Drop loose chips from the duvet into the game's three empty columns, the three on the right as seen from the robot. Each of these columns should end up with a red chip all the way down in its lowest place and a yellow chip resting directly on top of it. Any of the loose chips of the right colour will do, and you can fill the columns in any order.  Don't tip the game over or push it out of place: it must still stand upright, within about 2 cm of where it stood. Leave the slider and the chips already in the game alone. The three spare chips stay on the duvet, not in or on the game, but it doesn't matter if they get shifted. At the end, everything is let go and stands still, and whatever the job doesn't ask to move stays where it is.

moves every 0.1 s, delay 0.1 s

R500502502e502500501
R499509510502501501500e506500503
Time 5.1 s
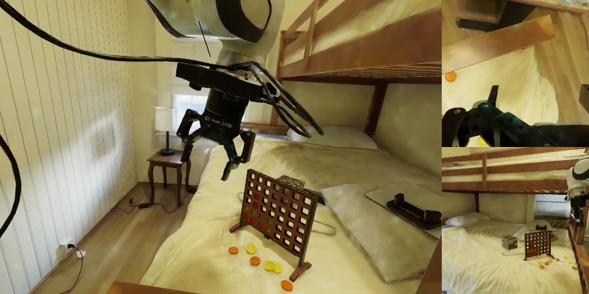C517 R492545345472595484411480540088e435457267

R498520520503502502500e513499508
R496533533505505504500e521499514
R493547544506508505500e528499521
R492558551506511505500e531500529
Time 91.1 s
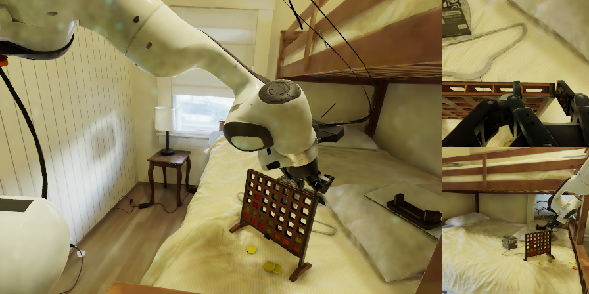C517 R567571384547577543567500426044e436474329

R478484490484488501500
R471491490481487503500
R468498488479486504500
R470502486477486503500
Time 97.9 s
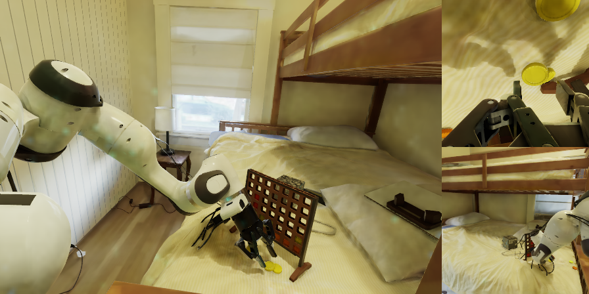C517 R542628374552577464577475559044e416520355

R503510501506494504500
R505510503505496503500
R505510503504496502500
R506510503503497502500
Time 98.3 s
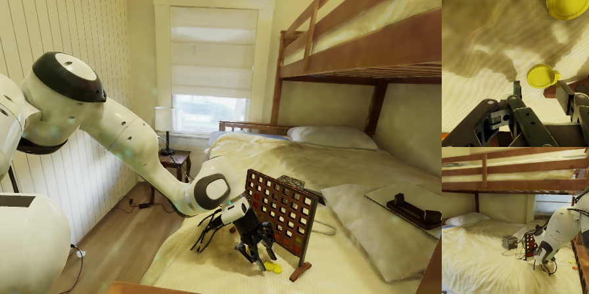C517 R542629373551579467576476560044e418516355

R506509503503497502500
R506508504503497501500
R506507505503497501500
R506506506503497501500
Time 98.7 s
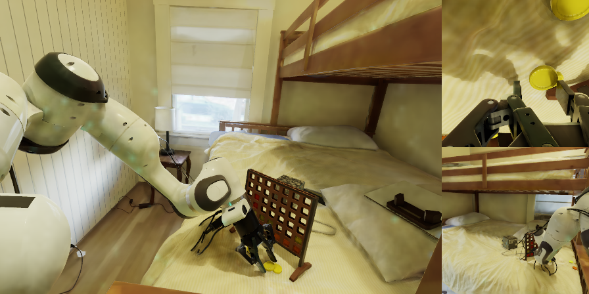C517 R542630373551580467576476560044e418516355

R506506505503497501500
R506506505503497501500
R505505504503497501500
R504504503502498501500
R502502503
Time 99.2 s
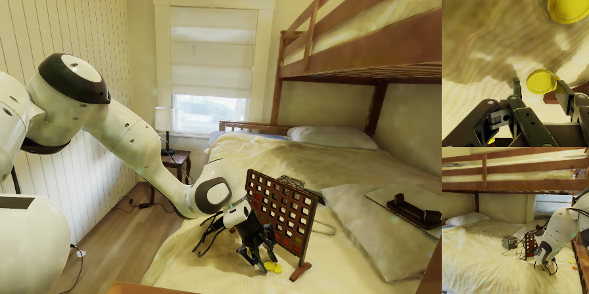C517 R543631374551581470575475561044e420516355

R500501502
R498501502
R498500501
hold
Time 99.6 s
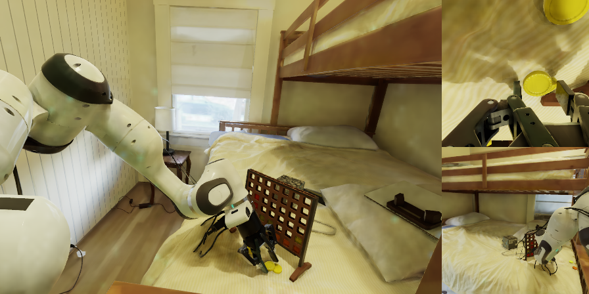C517 R544632374551581471575475562044e421516355

hold
hold
hold
R499500499499500500460
R499500499499500500460
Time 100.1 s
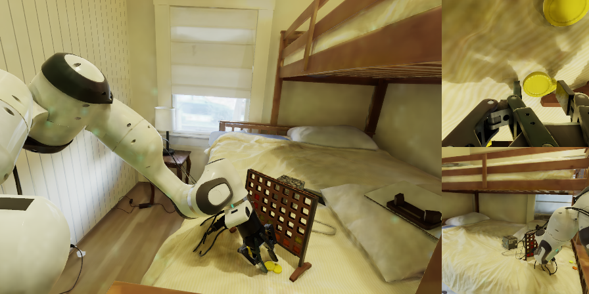C517 R544632375551581472575475562042e421516355

R499500499499500500460
R500499499500500500468
R500499499500500500469
R500499499500500500469
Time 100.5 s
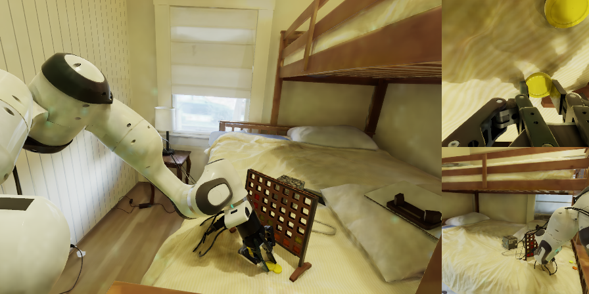C517 R543632375551581472575475562030e421516355

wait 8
R500495498
R499491498
R498480493500499502490
R498471487499497504490
R500473478499494511490
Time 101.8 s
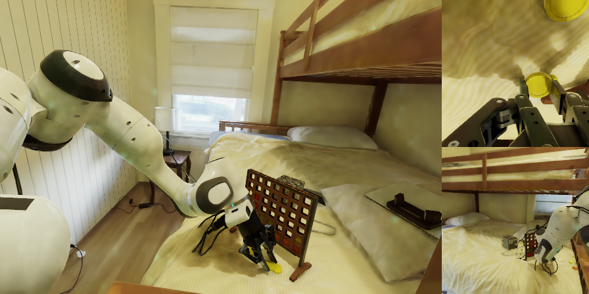C517 R544630374550582472574476562030e421514355

R501479470499491517490
R503488465500490522490
R507494465501490524490
R504497477502492519490
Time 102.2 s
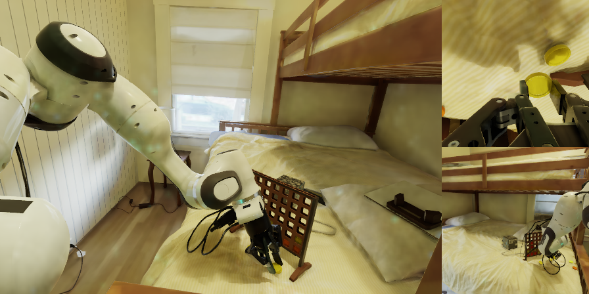C517 R545624365541587473571487569030e427503351

R502503483502493517490
R498507489501493514490
R496511490499493513490
R497511490498495511490
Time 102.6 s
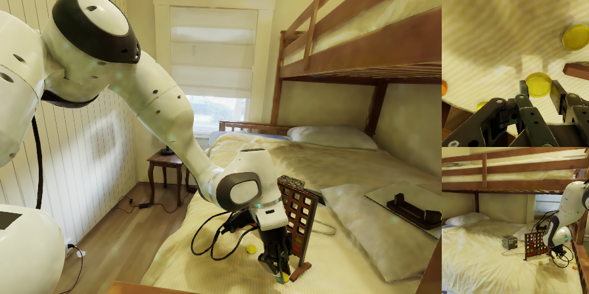C517 R548624358529593478567496574030e440493346

R498511493498497507490
R500511497498498505490
R500512501498499503490
R500512502
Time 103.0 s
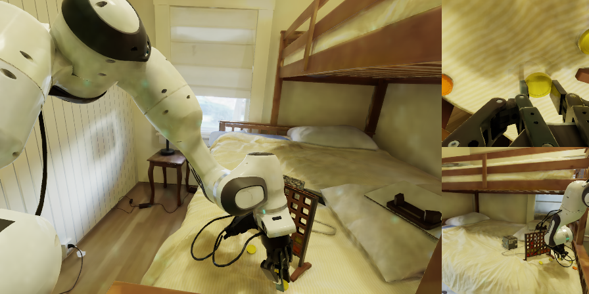C517 R547627355523595479565501576030e445492345

R502512502
R504513501
R505511500
R507509499
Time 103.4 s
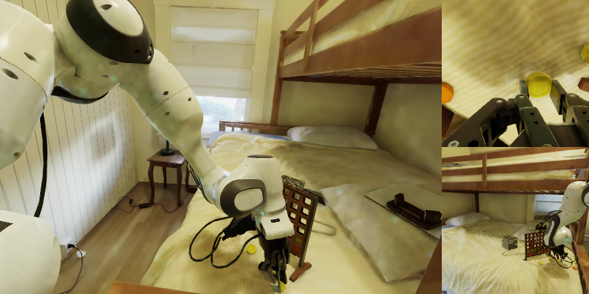C517 R546629356522595479565502576030e446492345

R507507499
R507506499
R507506499
R507506499
R507506499
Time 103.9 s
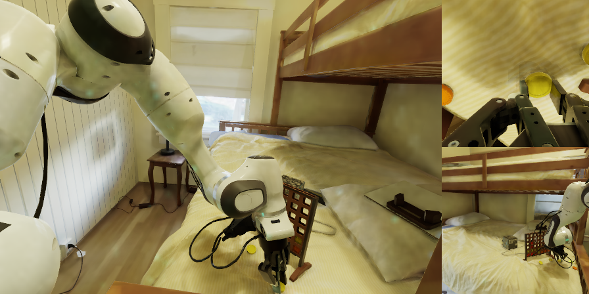C517 R546630356521596480565502576030e447493345

R506506498
R504504498
R501502499
hold
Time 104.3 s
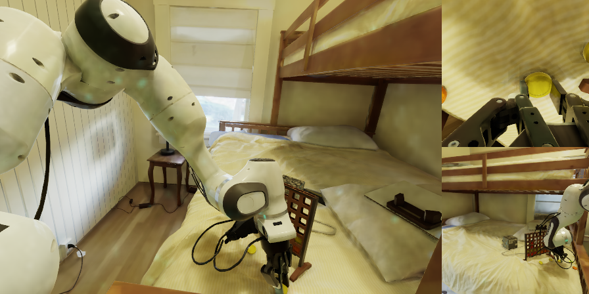C517 R548631356522595478564503577030e447495346

R498499501
R498498501
R497498500
R497498500
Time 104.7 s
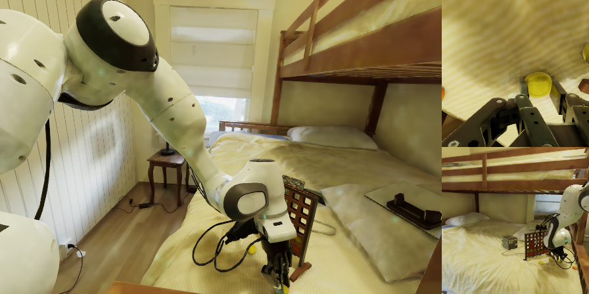C517 R548632356523595477564503577030e448495346

R497498500
R498498500
R498498500
R498498500
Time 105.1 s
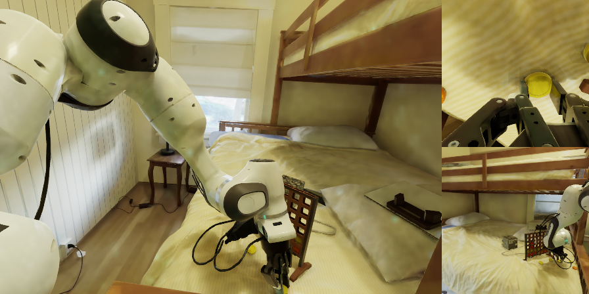C517 R548632356522595477565503576030e448495346

R498498500501500500514
R498498500501500500513
R498498500501500500513
R498498500501500500508
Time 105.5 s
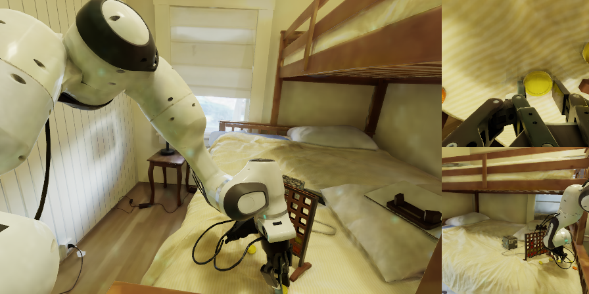C517 R548632356522595478565503576040e448495346

R498499499
R499500498
hold
hold
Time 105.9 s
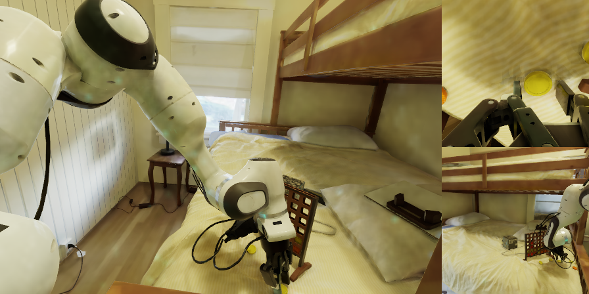C517 R547631356522595478565503576043e448494346

hold
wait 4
R501497501
R501493501
R500485502497501497500
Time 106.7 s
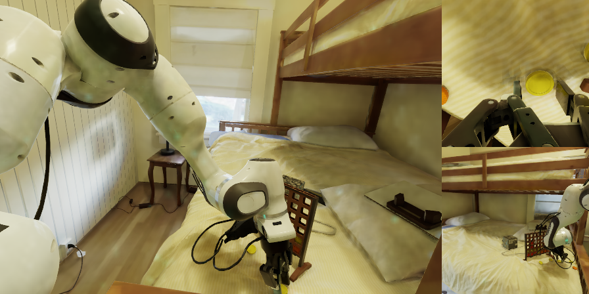C517 R547631356522595478565503576043e447494346

R499477502493502495500
R496475504487505491500
R493478505482507487500
R495482505478508483500
